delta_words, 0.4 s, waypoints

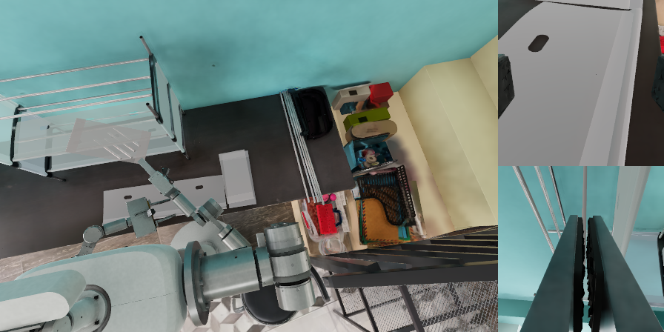R -415 913 276, -72 -12 69, -11 99 6, 1. L -375 1175 130, 84 39 37, 41 0 -91, 70. Camera 1260, 0 96 27, 100 0 0

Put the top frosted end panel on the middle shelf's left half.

R left 137 down 13 away 43 tipnear 3 ccw 7 close 1 L left 2 down 2 near 1 tipaway 0 close 1
